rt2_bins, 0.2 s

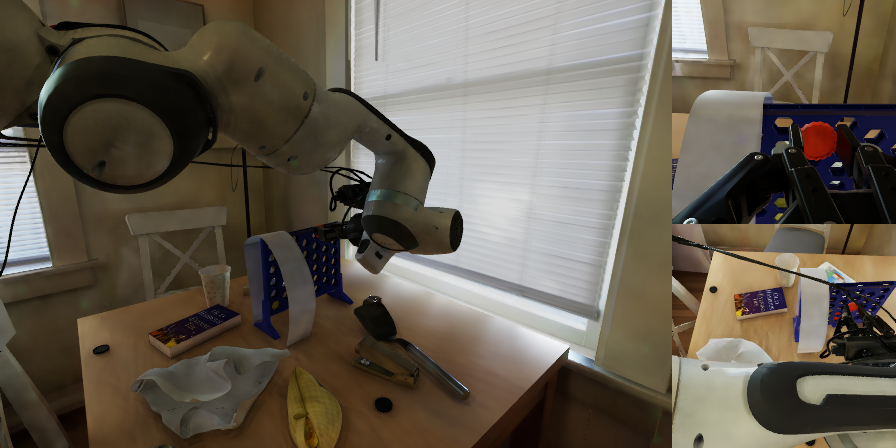R 720 62 262, 2 99 -16, 100 -1 2, 31. Camera 181 -517 461, 69 69 -23, 70 -71 -1

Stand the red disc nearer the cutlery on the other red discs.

0 128 128 128 128 128 128 255
